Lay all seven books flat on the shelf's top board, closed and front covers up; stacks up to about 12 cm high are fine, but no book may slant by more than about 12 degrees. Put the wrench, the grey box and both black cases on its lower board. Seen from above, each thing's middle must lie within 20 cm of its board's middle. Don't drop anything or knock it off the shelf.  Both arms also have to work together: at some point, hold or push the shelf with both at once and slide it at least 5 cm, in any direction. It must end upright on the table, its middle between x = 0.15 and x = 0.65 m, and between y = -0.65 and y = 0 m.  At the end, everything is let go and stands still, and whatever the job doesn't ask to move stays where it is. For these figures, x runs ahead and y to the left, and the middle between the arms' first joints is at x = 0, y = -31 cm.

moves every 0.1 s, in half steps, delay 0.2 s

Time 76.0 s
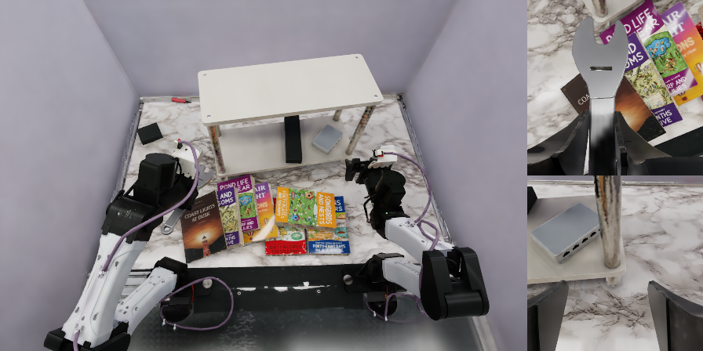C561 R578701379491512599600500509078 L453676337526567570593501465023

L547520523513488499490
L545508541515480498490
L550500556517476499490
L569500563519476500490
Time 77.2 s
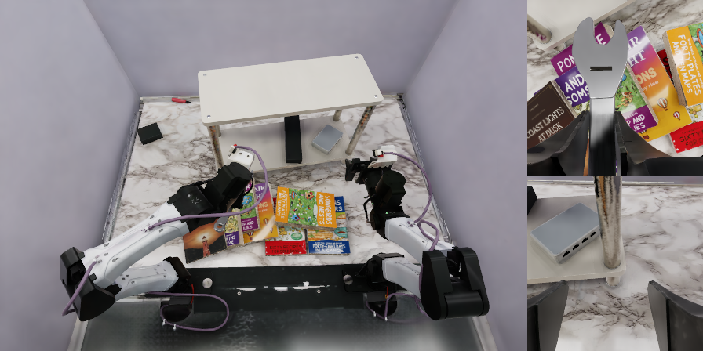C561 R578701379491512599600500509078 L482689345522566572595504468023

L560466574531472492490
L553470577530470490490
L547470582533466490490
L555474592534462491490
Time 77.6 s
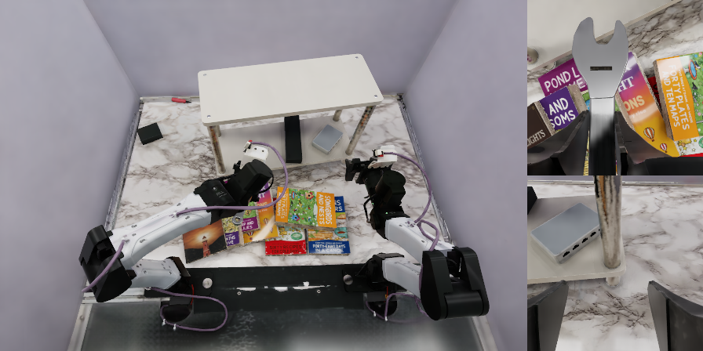C561 R578701379491512599600500509078 L491692352517562576597505475023

L545476578531468492490
L538482579530466493490
L533484583533464493490
L536488596536460492490
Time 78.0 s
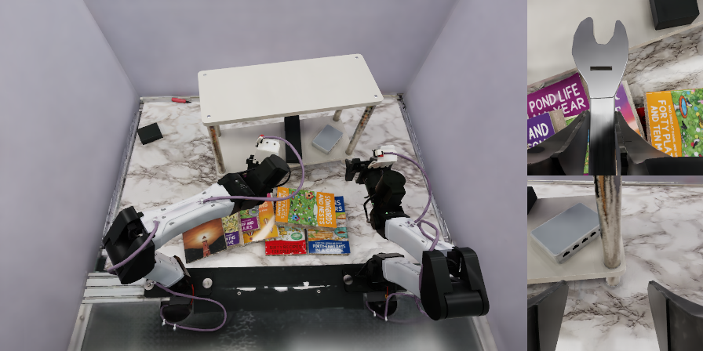C561 R578701379491512599600500509078 L498696361510558581599505484023

L528486582533466493490
L515492581532466494490
L505488589532462494490
L503490604532458494490
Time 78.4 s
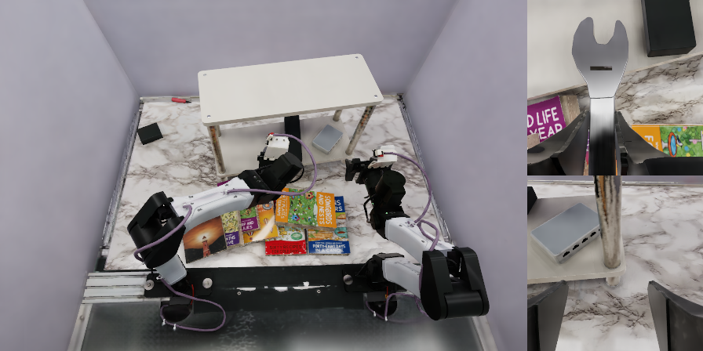C561 R578701379491512599600500509078 L505702369503554584600505493023

L496498611529460495490
L485504609527464496490
L481496592525468497490
L478488595523472498490
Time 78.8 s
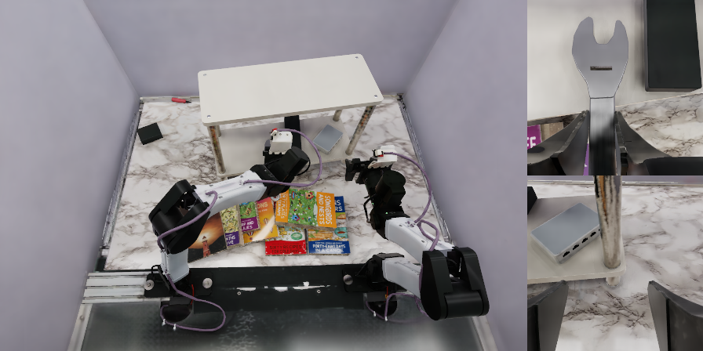C561 R578701379491512599600500509078 L508708380495550587600504503023

L477484599520478498490
L480478584517482499490
L476484589514486500490
L480488584509490501490
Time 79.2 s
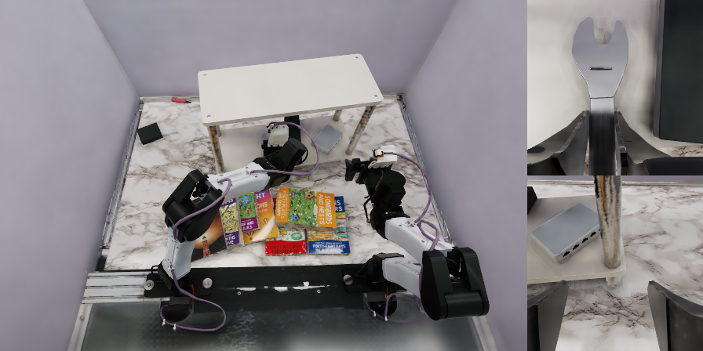C561 R578701379491512599600500509078 L506712392489548587599502512023

L489490573509492501490
L489492569506494502490
L490492557505494503490
L492490554505494503490
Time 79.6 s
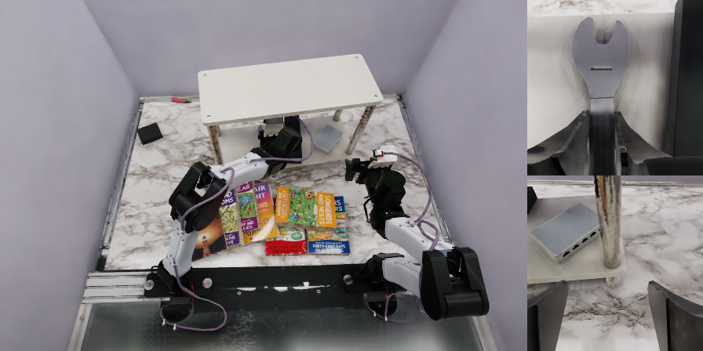C561 R578701379491512599600500509078 L503715402487548587599501515023

L488490545505494503490
L484492537504494505490
L482494531503494507490
L485494531503492507490
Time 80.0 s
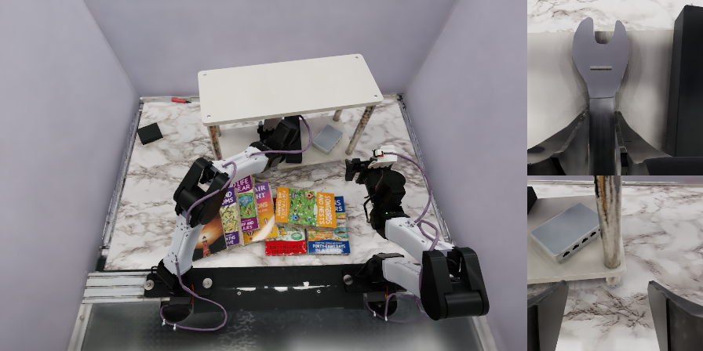C561 R578701379491512599600500509078 L503716408488549586599498514023

L487492532503492507490
L486496529502492508490
L483498527502492508490
L480500520502492508490
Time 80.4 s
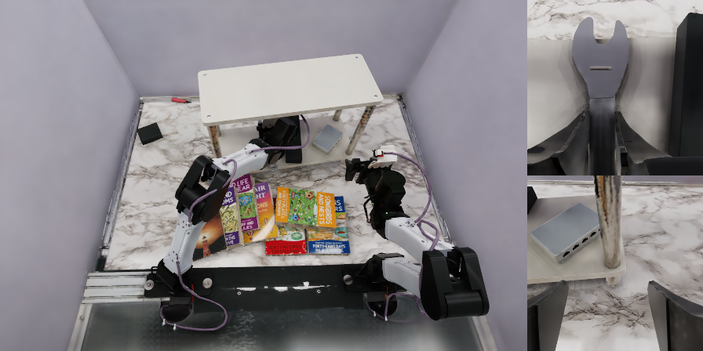C561 R578701379491512599600500509078 L503717412489551586599498514023

L481498514502494508490
L482498510502494508490
L482500510502494508490
L482500510502494508490
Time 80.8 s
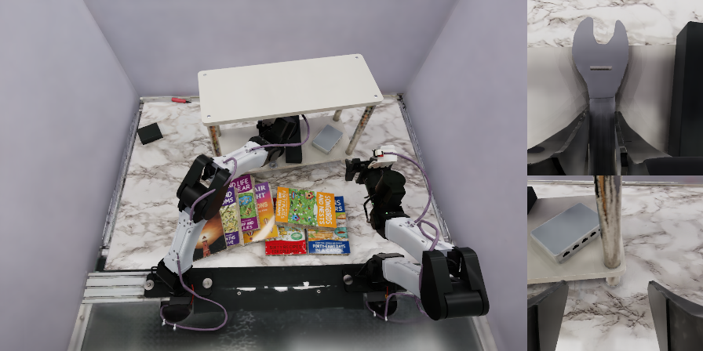C561 R578701379491512599600500509078 L503717413489551585599498514023

L485500509502494508490
L485498509502494508490
L487498506503494507490
L488498504503494507490
L490498501501494506490
L492498502502494504490
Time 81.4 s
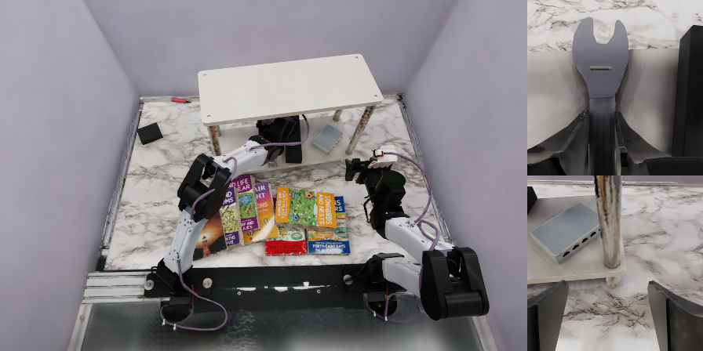C561 R578701379491512599600500509078 L502717414488551585599499515023

L494498501
hold
hold
hold
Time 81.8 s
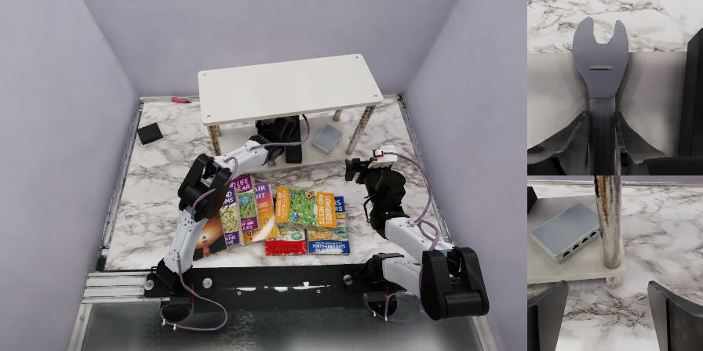C561 R578701379491512599600500509078 L501717415484550585599502517023

hold
L503498499
L503498499
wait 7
L503498499501502498529
L503498499501502498529
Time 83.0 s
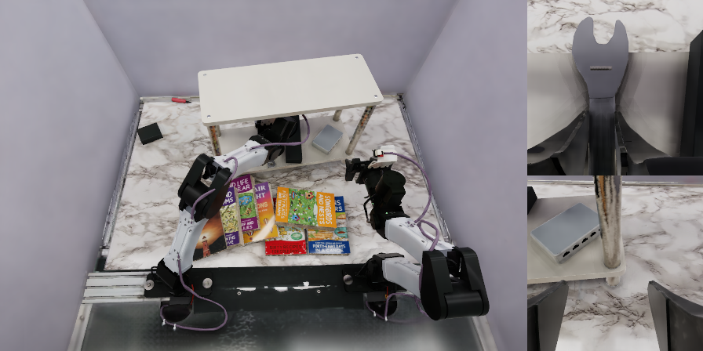C561 R578701379491512599600500509078 L501717415484550585598502518023

L503498499501502498526
L500502496
L499506494
L499506494
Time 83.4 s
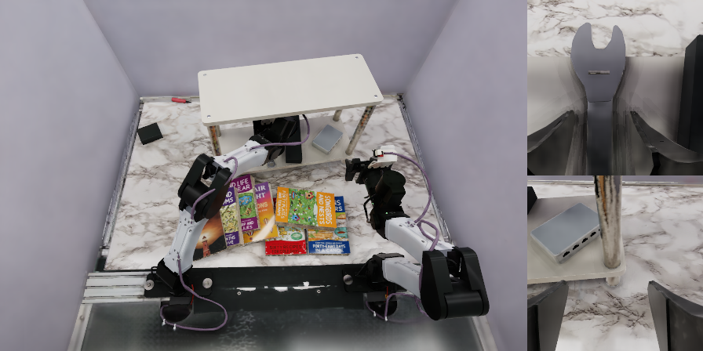C561 R578701379491512599600500509078 L501716415484548586598500518051

L497506493
L507496467501502503500
L518484442505502503500
L525472419510500504500
L535456408512500503500
L527460435513500501500
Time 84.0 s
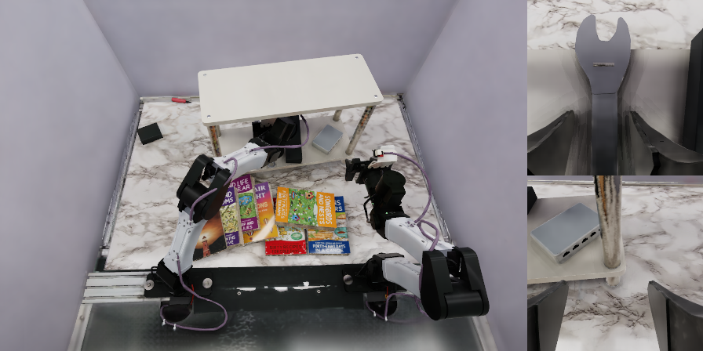C561 R578701379491512599600500509078 L501717412484548586598502518051

L517458440513496499500
L506460438513494499500
L500468441510492499500
L500462429510494499500
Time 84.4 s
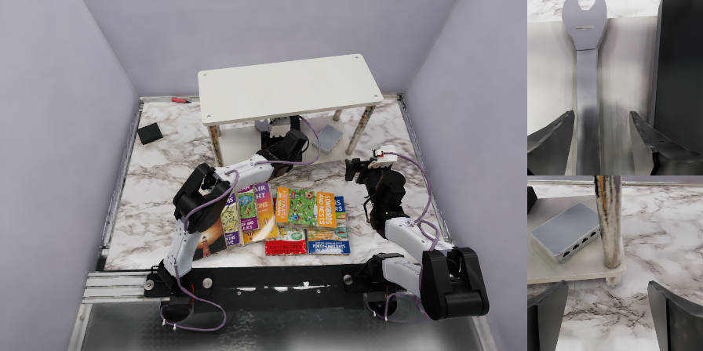C561 R578701379491512599600500509078 L507712400486544589599503514051

L503456421508496498500
L492464426506494499500
L471464427502494501505
L451468428501492503505
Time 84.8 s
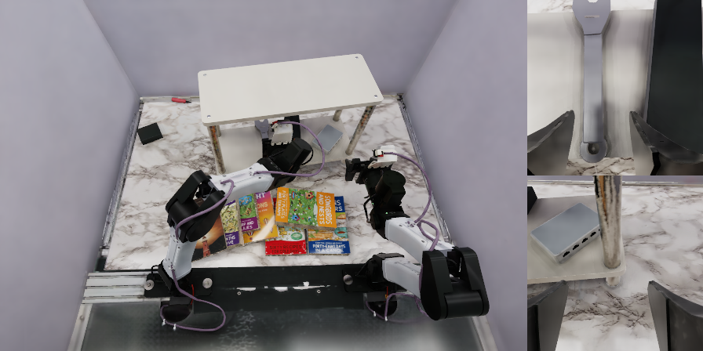C561 R578701379491512599600500509078 L509706390486540591599501515051

L438478430498492506500
L426482434496492507506
L423486439496494507505
L413494440493494507500
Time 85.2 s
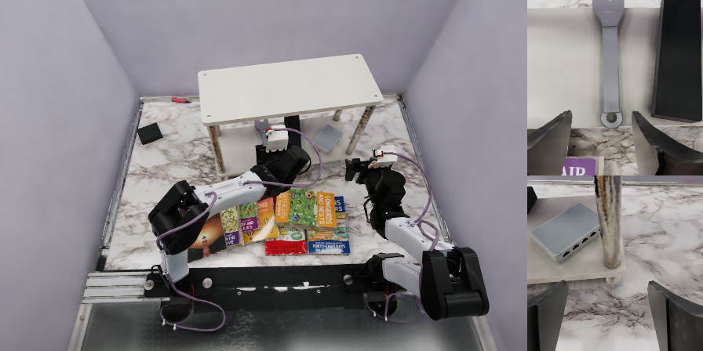C561 R578701379491512599600500509078 L504700381485538591599499516056

L430500453495494508500
L429504459493494507506
L424510459493494507506
L407520453489492510500
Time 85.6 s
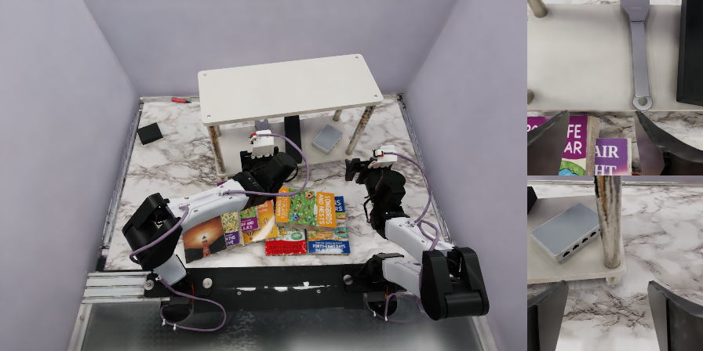C561 R578701379491512599600500509078 L494695373484538591598498518061

L421516464490494508500
L422516469491492506505
L421524468490492505505
L408536463486492508500
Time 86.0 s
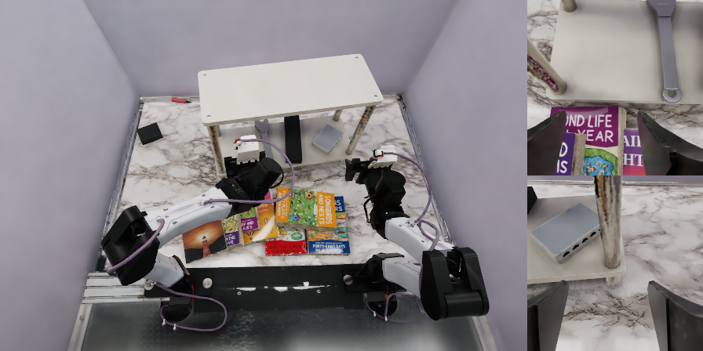C561 R578701379491512599600500509078 L483694368482538590598499520067

L425532469487494506500
L427532473487494506516
L427538473484494506516
L412548470481492507512
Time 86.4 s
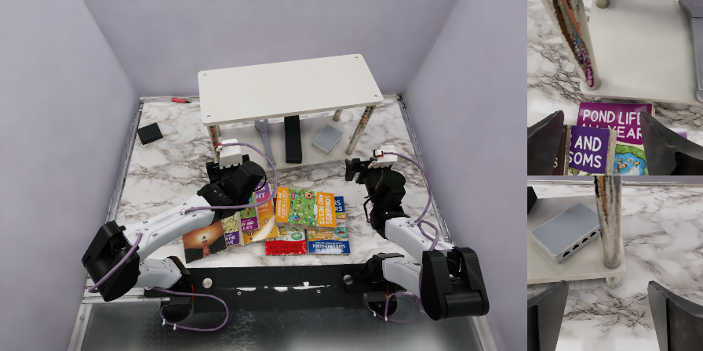C561 R578701379491512599600500509078 L472694364477539589597499525073

L429540474483494508500
L430538479482494505500
L428540483480492506500
L411548484477490507500
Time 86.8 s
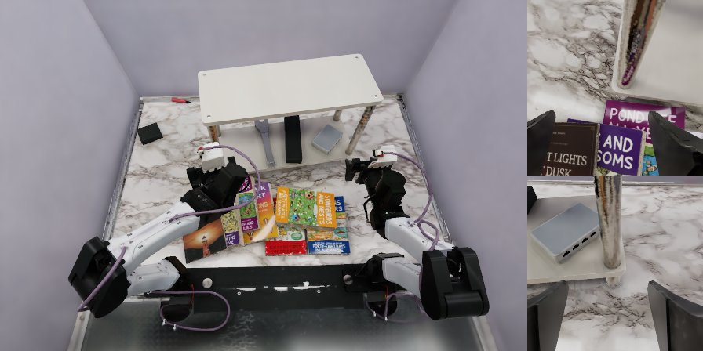C561 R578701379491512599600500509078 L460696361472541587595498532086

L430544484480494506500
L436538497479496503500
L437532510477494502500
L422530522478490500500
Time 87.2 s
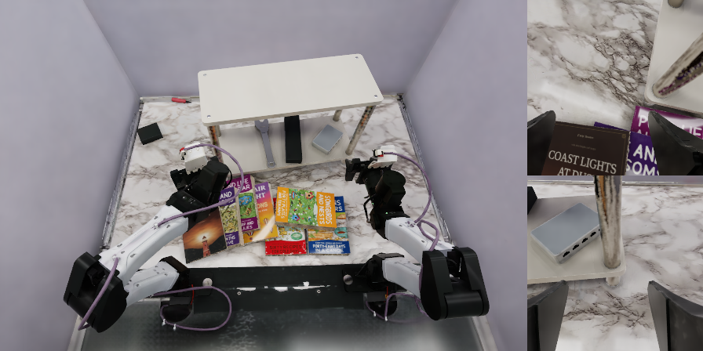C561 R578701379491512599600500509078 L448699361465545582592498540086

L446526518481496500500
L460516534484500499500
L468506551488504497500
L454496568490500496500
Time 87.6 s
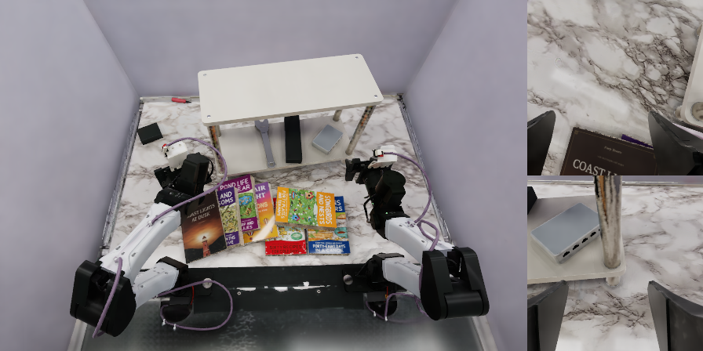C561 R578701379491512599600500509078 L435701362458550576588501548086

L466490561496502495500
L471486567498506496500
L473488573500508496500
L460486586499504497500
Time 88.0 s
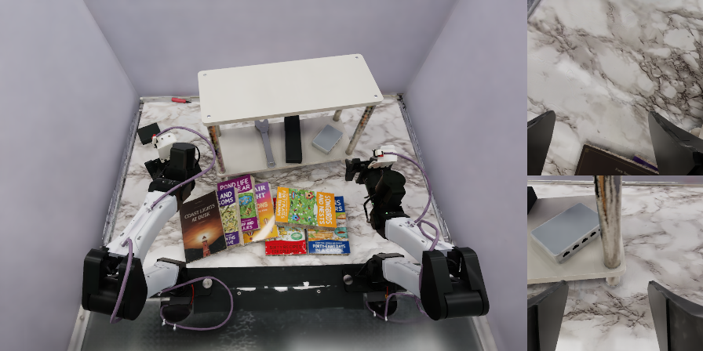C561 R578701379491512599600500509078 L427702368455554571585502552086

L471488572500506496500
L474490574502508497500
L472492577502510497500
L459494590504508498500
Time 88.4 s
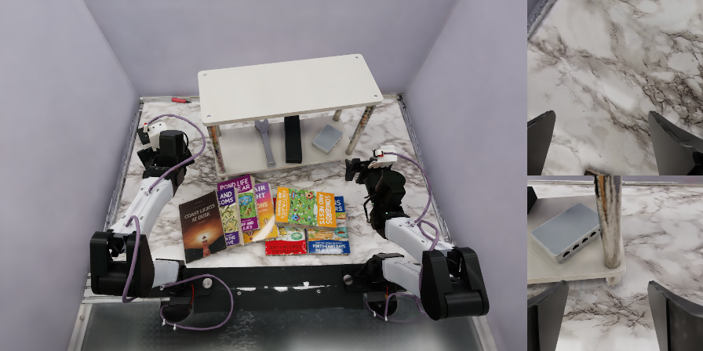C561 R578701379491512599600500509078 L420701377455555570584502553086

L466496576503508499500
L468498577503510499500
L467498578504510500500
L457500594506510499500
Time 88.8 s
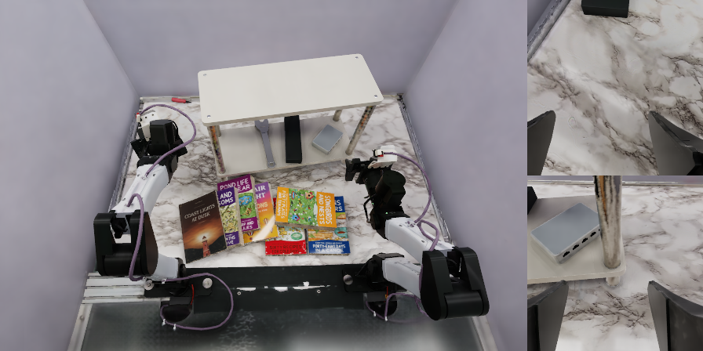C561 R578701379491512599600500509078 L414701386455556570584501554086

L465502577506508499500
L466508576506510499500
L465510577504512500500
L455512592506512502500
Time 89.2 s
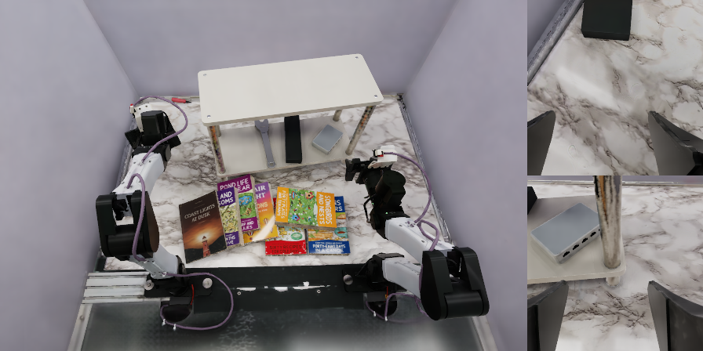C561 R578701379491512599600500509078 L407703395455555570585501553086

L462510575504510500500
L463516573506512502500
L464518575506512502500
L457522586509512501500
